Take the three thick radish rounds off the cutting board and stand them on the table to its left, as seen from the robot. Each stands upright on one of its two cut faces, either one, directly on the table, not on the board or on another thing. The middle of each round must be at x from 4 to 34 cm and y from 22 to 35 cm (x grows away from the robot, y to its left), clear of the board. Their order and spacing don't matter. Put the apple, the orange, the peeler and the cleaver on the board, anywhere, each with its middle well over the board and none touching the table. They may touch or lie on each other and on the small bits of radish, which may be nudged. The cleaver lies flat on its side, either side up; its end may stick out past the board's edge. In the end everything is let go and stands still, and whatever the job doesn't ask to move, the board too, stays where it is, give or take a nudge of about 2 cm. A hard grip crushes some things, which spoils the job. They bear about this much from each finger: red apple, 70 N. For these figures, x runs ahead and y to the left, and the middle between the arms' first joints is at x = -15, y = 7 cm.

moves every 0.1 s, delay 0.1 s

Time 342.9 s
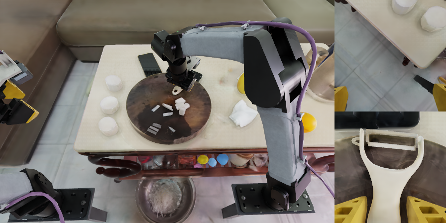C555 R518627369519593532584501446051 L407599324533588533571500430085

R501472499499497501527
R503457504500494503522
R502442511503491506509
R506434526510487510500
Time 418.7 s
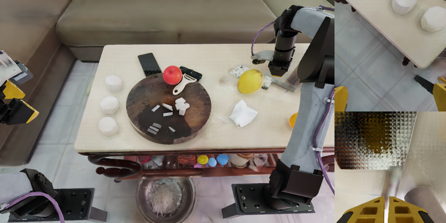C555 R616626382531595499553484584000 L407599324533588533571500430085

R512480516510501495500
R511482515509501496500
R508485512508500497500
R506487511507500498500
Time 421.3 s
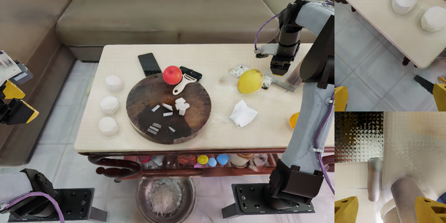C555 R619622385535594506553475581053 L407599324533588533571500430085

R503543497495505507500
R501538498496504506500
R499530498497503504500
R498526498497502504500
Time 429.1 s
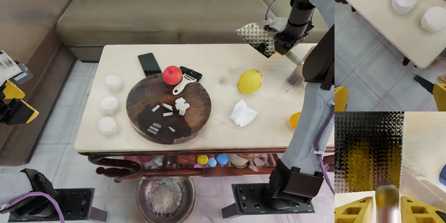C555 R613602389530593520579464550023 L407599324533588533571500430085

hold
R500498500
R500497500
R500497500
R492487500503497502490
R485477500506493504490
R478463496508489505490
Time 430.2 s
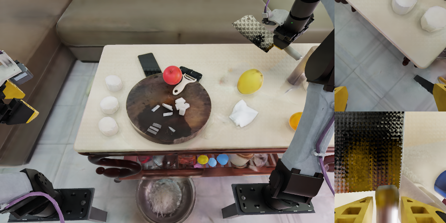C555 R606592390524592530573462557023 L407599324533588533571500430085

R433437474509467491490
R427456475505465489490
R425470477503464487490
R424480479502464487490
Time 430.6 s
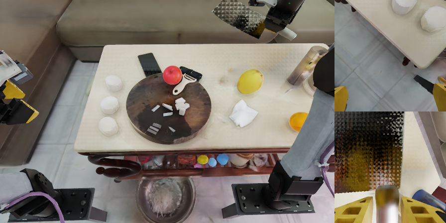C555 R583574384516587547548452573023 L407599324533588533571500430085

R425483480503464486490
R426485480505465487490
R426487479506465488490
R425492480507464489490
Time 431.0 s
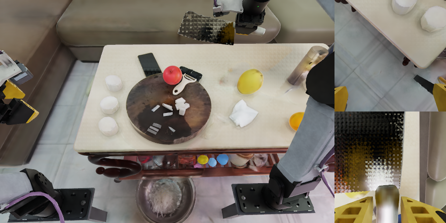C555 R555574379506587549511451586023 L407599324533588533571500430085

R424497483507464490490
R424499483508464491490
R424500483509464492490
R423503484510464493490
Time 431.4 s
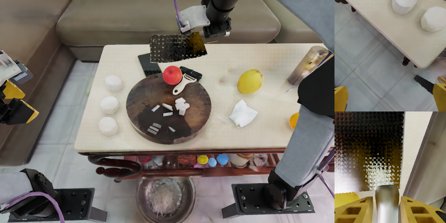C555 R529575372494586550473450582023 L407599324533588533571500430085

R422507485511464493490
R422518487509464491490
R422530487507464489490
R436548485500466484490
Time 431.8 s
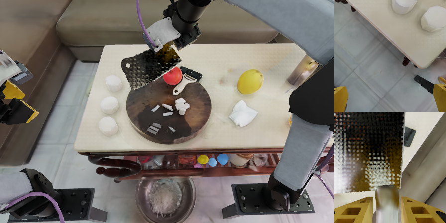C555 R504578364480583552441448562023 L407599324533588533571500430085

R449556482495468480490
R465559489492473480490
R475561494490477480490
R488564500490484481490
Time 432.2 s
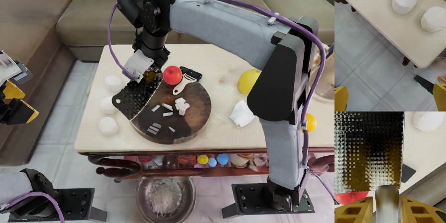C555 R486597361482589541417463543023 L407599324533588533571500430085

R496566505490489483490
R502562503492493486490
R505556502494495490490
R507536496496497493490
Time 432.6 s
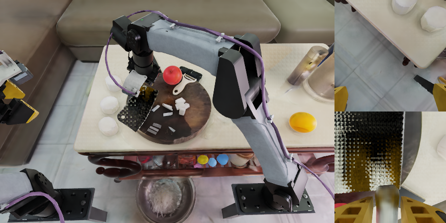C555 R482618363491594532409479537023 L407599324533588533571500430085

R508523494497498495490
R508514494497498496490
R508511495497498496490
R507510494498498496490
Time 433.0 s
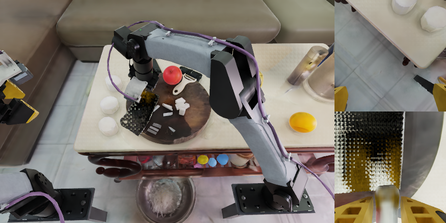C555 R482623363493595531409482536023 L407599324533588533571500430085

R508510494498498496490
R508510494498498496490
R508509495498498496490
R507506496498499496490
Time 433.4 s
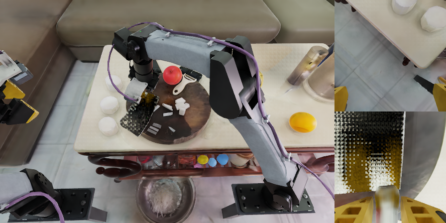C555 R482624363493595529408482536023 L407599324533588533571500430085

R506502497499499496490
R506501498499499497490
R506501498499499497490
R505501498
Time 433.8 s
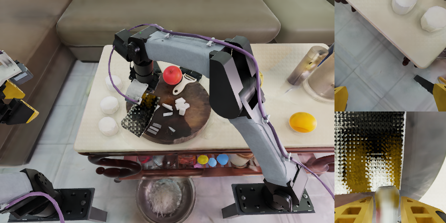C555 R482625362493596529408483535023 L407599324533588533571500430085

R505500498
R504500498
R504500499
R503500499
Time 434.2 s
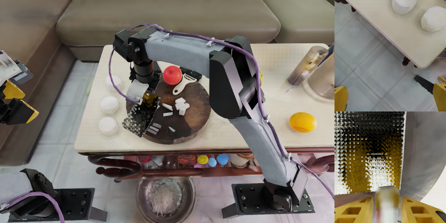C555 R483625362494596529407484534023 L407599324533588533571500430085

hold
hold
hold
hold
R499499500500501501540
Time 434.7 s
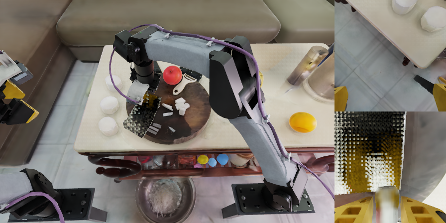C555 R483625362496596529407485534023 L407599324533588533571500430085

R499499500500501501540
R503486495499502501540
R506472490498504500532
R508459484498508503527
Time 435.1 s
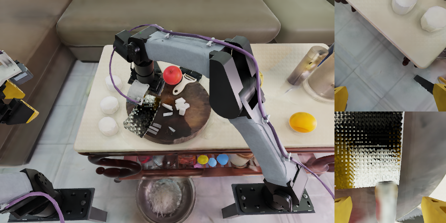C555 R484625361497596527407487535081 L407599324533588533571500430085

R507446481500512507512
R500439481503518515500
R495439482505522521500
R505453477502528522500
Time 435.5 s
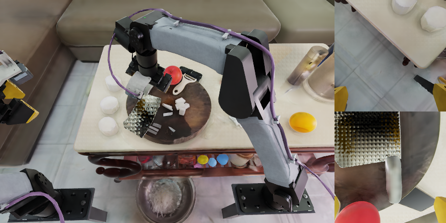C555 R487612358494595529413481545092 L407599324533588533571500430085

R512466473499532522500
R526476474496535520500
R534479476494536519500
R548484477492537516500
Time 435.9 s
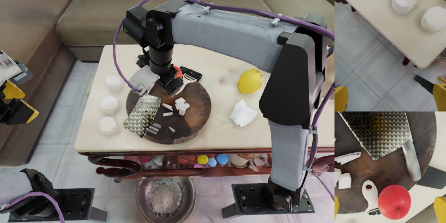C555 R497603348492595530432473568092 L407599324533588533571500430085

R560488480490538513500
R567492484490539511500
R569494485490538510500
R569498483490537510500
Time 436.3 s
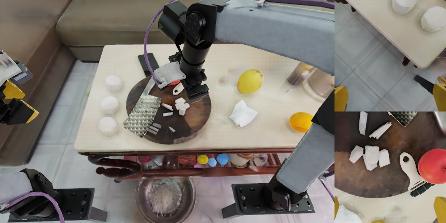C555 R519600343495596526465474590092 L407599324533588533571500430085

R569500483490536509500
R567501483492536510500
R564502484494536510500
R562504484496535511500
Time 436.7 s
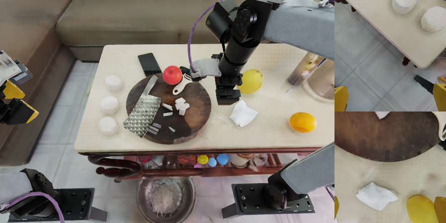C555 R544600340498598521504479598092 L407599324533588533571500430085

R560504485498535512500
R558505485499533512500
R557505486500532512500
R555506486500531512500
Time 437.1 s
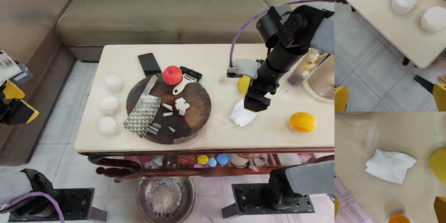C555 R569602335499598519543483589092 L407599324533588533571500430085

R555508485500531512500
R555506487500531512500
R556504490500531512500
R557503492501531511500
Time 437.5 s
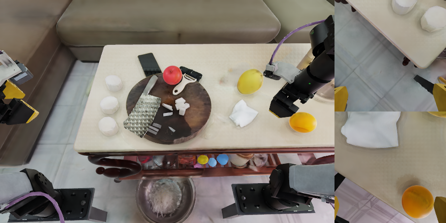C555 R594604328500598518579489560092 L407599324533588533571500430085

R558505494502531511500
R555505500503527509500
R553503505505524506500
R537507506504516504500
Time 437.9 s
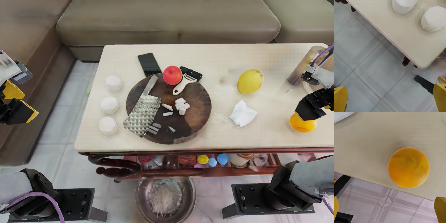C555 R612607323498599515594496533092 L407599324533588533571500430085

R524511504502511504500
R511508507503506503500
R506504510504503502500
R504502511504502501500
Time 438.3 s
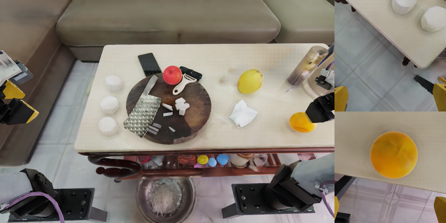C555 R619609320497599513597500523092 L407599324533588533571500430085

R503502511504502501500
R503502511504502501500
R503502511504502501500
R502502510504501502500
R501501507503501502500
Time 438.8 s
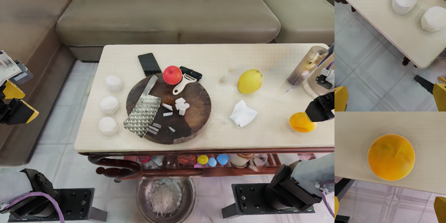C555 R620610322498599515598499521092 L407599324533588533571500430085

R501499505
R501498502
R501498501
R501498501
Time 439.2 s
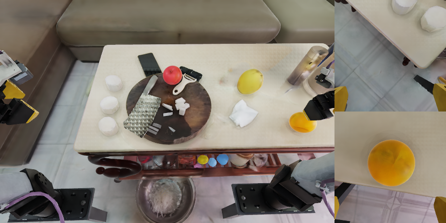C555 R620610323496599517598501521092 L407599324533588533571500430085

R501498501
R502498500
hold
hold
hold
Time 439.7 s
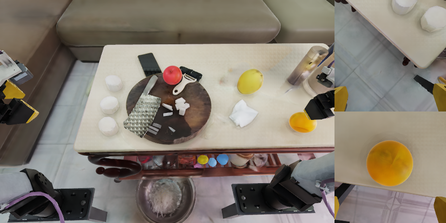C555 R620610323496598517598500520092 L407599324533588533571500430085

hold
R503512508501500498500
R507523517502501496500
R506537520502501497500
R502547517501500498500
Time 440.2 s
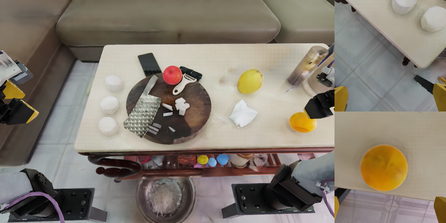C555 R622612326498598519598498519092 L407599324533588533571500430085

R498548511
R496544508500499498500
R495532504500499499500
R494523500498499500500
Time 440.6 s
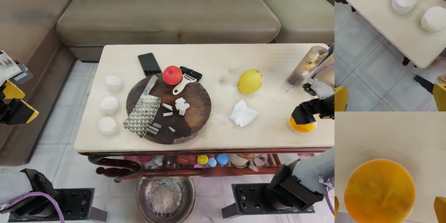C555 R621627329497598518598500520092 L407599324533588533571500430085

R495514498
R494510497
R494509497
R494509497
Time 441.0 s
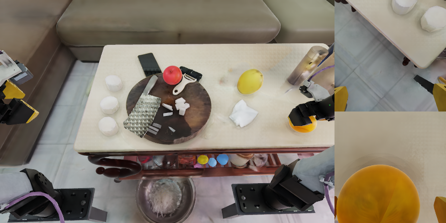C555 R621629329497598518598500520092 L407599324533588533571500430085

R495507497
R498504497
R500502497
R500501498
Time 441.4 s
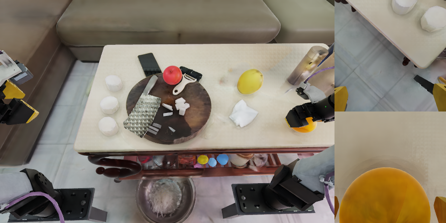C555 R620630329496598518598500520092 L407599324533588533571500430085

R500501498
hold
hold
hold
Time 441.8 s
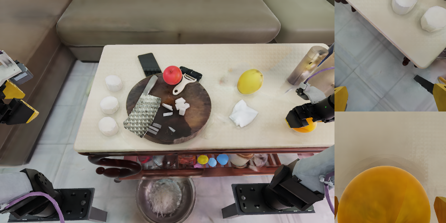C555 R620631329497599517598500520092 L407599324533588533571500430085

hold
R499500500500500500460
R499500500500500500460
R500500500500500500460
R500500500500500500460
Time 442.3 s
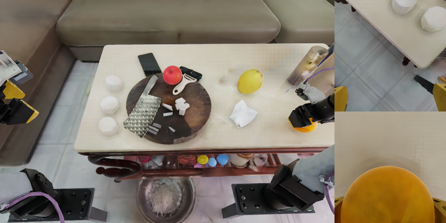C555 R620631328497599517598500520069 L407599324533588533571500430085

R500500500500500500460
R500500500500500500460
R496488496498501502490
R491477492496501503490
R487463494496503502490
